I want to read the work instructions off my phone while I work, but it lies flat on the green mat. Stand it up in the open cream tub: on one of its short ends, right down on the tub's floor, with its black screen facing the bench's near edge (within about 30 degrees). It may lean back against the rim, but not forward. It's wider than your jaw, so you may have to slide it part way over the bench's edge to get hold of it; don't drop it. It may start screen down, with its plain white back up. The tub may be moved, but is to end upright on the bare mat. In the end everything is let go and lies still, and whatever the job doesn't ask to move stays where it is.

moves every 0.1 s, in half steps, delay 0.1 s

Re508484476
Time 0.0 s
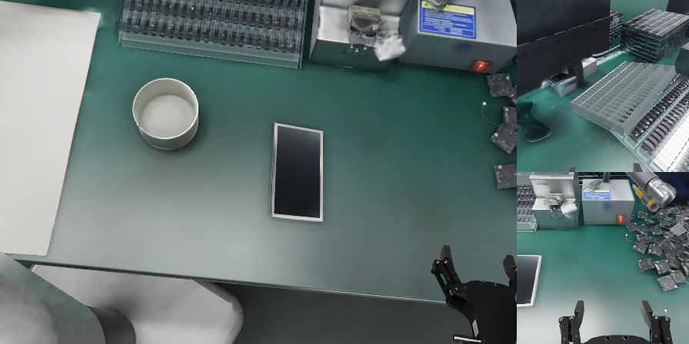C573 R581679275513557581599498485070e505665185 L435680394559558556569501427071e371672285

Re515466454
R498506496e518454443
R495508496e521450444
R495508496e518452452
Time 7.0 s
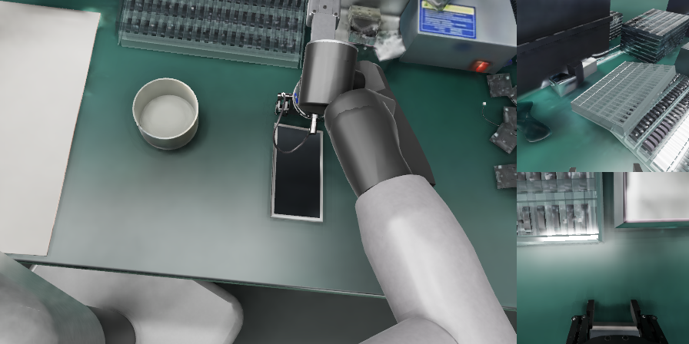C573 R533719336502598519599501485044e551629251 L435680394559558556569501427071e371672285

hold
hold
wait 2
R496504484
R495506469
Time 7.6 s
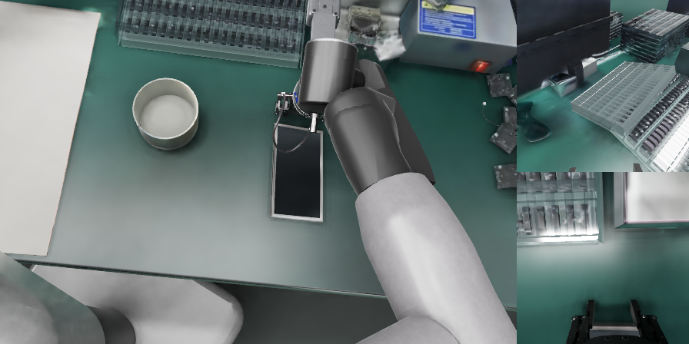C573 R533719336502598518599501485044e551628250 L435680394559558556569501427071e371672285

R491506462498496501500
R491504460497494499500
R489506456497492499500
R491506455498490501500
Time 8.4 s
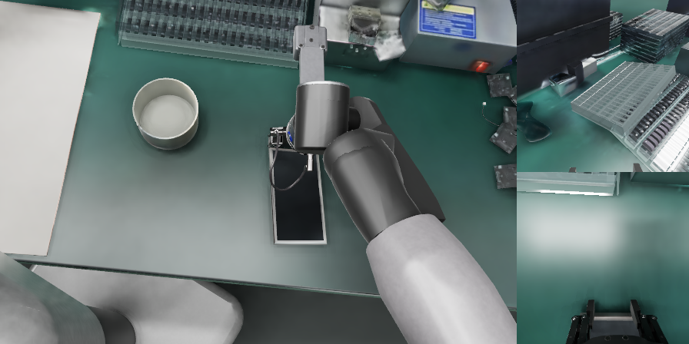C573 R530719323501598519600500494044e555625241 L435680394559558556569501427071e371672285

R494506454498490501500
R494506454497490499500
R493506452497490499500
R494506454498490501500
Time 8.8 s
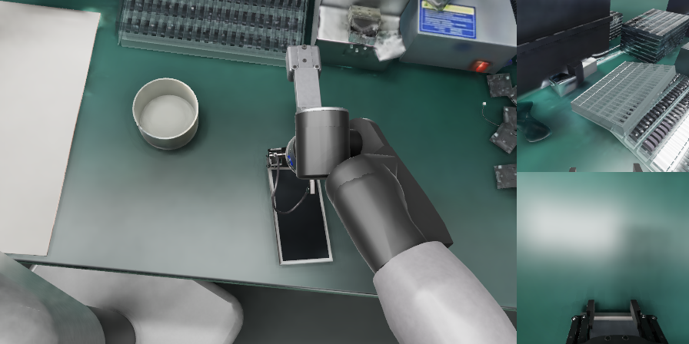C573 R529719316500598519600500501044e557623235 L435680394559558556569501427071e371672285

R496506453496490502500
R496506453496490500500
R498506452497490499500
R498506452498490501500e507480470
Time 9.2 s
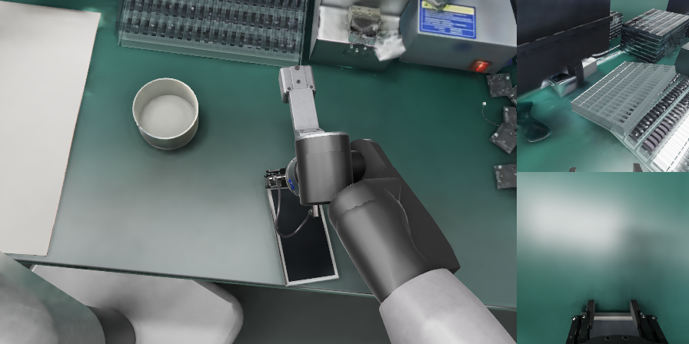C573 R528719308499598519600500508044e559622229 L435680394559558556569501427071e371672285

R499506451498492501500e507480470
R501506450497490499500
R500506453497490499500
R501506454496492500500
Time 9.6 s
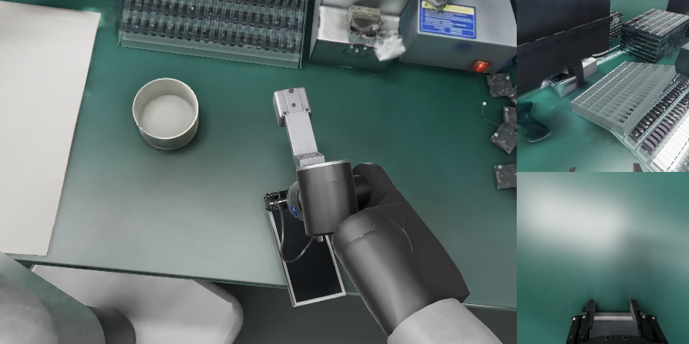C573 R528719301497598519599500515044e560619223 L435680394559558556569501427071e371672285

R501504459496494500500
R500504466497494499500
R500488478508504507500
R500472487518514518500
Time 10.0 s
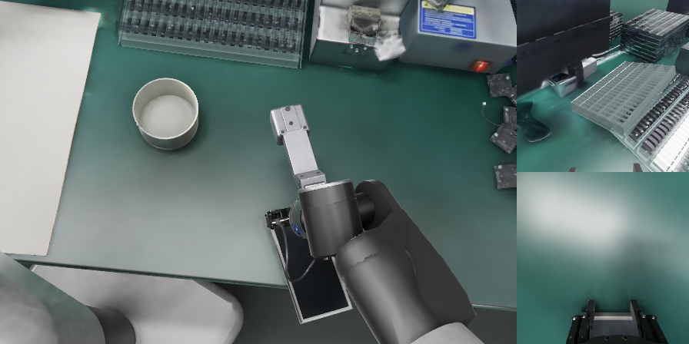C573 R528719295496598519598500519044e560617217 L435680394559558556569501427071e371672285

R503470489524518521500
R506476490526518520500
R507482483525518523500
R507484478524518524500
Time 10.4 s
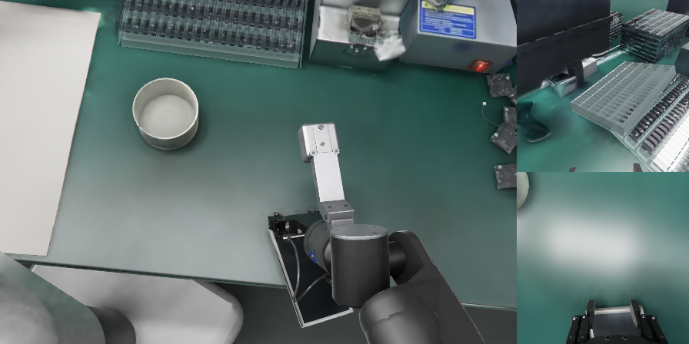C573 R528713294484592537599513509044e558612202 L435680394559558556569501427071e371672285

R510486475523518522500
R509486473524518524500
R509488469522518525500
R514490466522518525500
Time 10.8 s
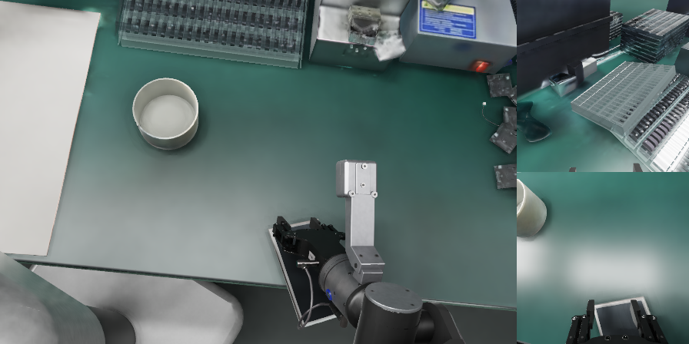C573 R529710290474579555595530501044e554608190 L435680394559558556569501427071e371672285

R513490464520518526500
R515494459520518526500
R515494459520518526500
R515498454518518527500
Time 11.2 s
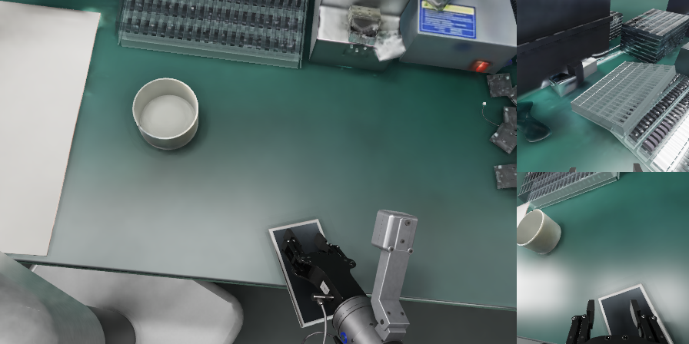C573 R531706284468563571587548496044e550605184 L435680394559558556569501427071e371672285

R515498454520518526500
R514500452520518526500
R510502450516518528500
R509504448516518528500
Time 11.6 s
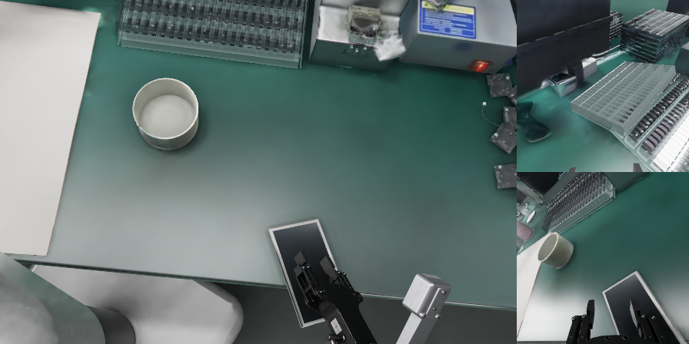C573 R534704276468544584575566495044e550605183 L435680394559558556569501427071e371672285

R509506448516518526500
R507510447516518526500
R503510449515518528500
R499514446513518529500
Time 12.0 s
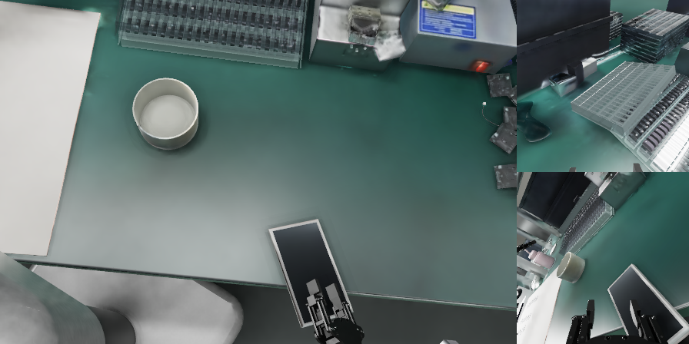C573 R537703267474525593560580495044e552610187 L435680394559558556569501427071e371672285

R496518448512518528500
R492522450512518528500
R488524455510520529500e457558443
R495524451510526533500e426560405
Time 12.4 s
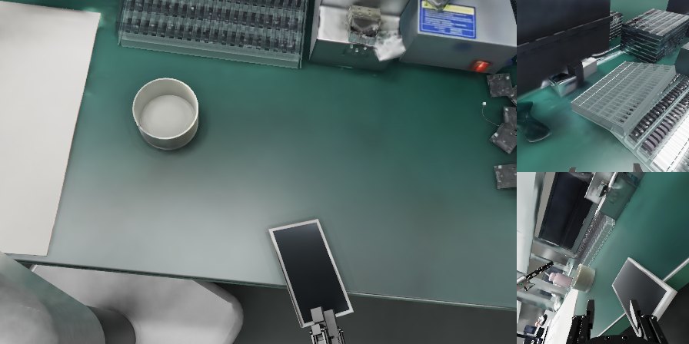C573 R537705259482512598544590497044e553619190 L435680394559558556569501427071e371672285

R492532441511532539500e399568383
R497538432511540544500e380574375
R502544425508546546500e371572380
R509548421504548543500e373562392
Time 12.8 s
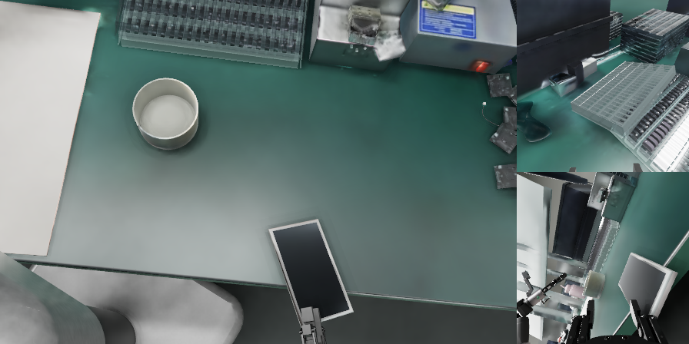C573 R532708259488502599528596501044e544628182 L435680394559558556569501427071e371672285

R512542427501542533500e391544415
R502534447498530521500e421528446
R494520483499516512500
R494512501502510508500
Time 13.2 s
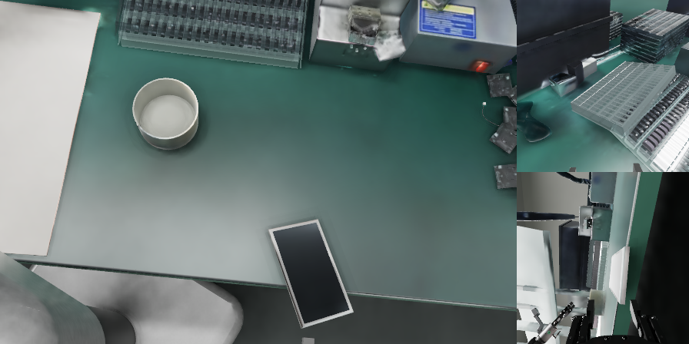C573 R533715250510500600508600499044e528636169 L435680394559558556569501427071e371672285

R495510503502506508500
R496508502501506506500e462514483
R496508502501506506500e454514481
R499508498503510505500
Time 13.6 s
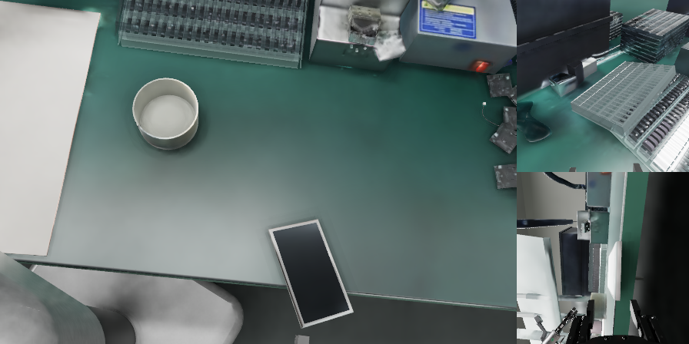C573 R531717251514500599502600500044e523639167 L435680394559558556569501427071e371672285

R497508499502506504500
R498504501
hold
hold
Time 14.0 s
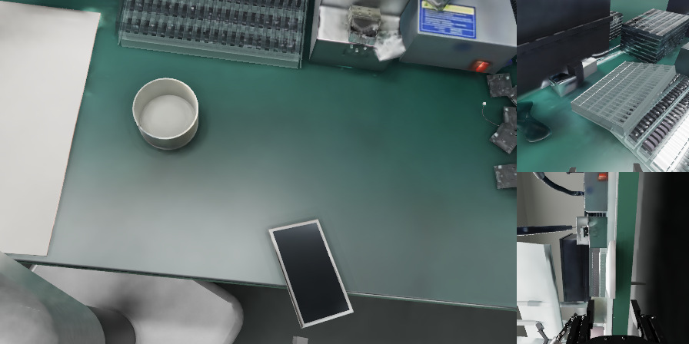C573 R531718250517500599500600500044e518641166 L435680394559558556569501427071e371672285

hold
R507498519500500500486
R512500537500500500486
R515496546502500499491
R513494543e487512500
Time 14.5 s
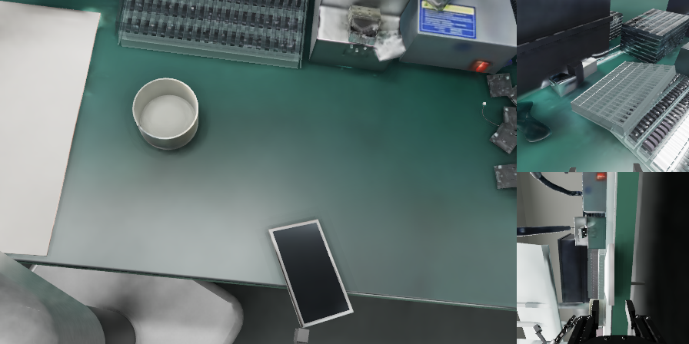C573 R532719254517500599500600500031e518642167 L435680394559558556569501427071e371672285

R510494533e480510497
R510496524
R506498520
R503496519
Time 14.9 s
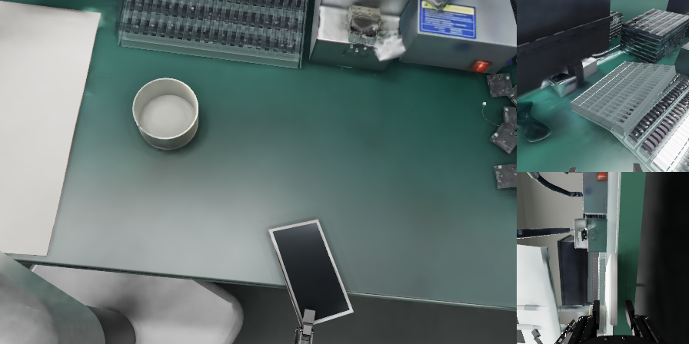C573 R534719260517500599500600500031e517644167 L435680394559558556569501427071e371672285

R502496517
R503498514e485506497
R503498514e482508496
R505498509
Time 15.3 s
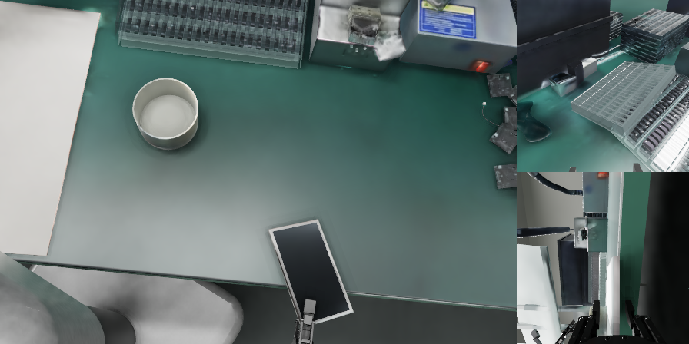C573 R534718263517500599500600500031e516645168 L435680394559558556569501427071e371672285

R502498508
R501498511
R502498508500500500470
R500498504500500500470
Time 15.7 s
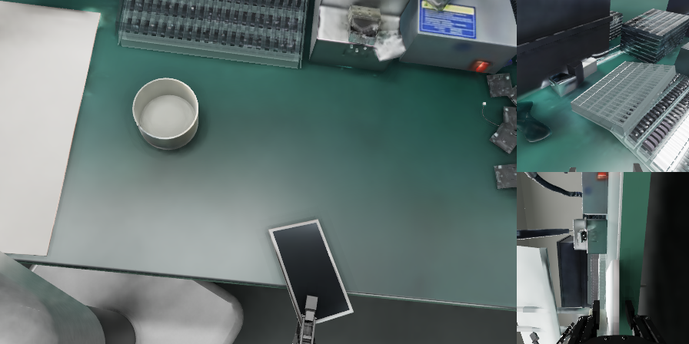C573 R535718264517500599500600500025e515646168 L435680394559558556569501427071e371672285

R501498502500500500482
R501498502500500500492
R501498502500500500492
R501498502500500500492
hold
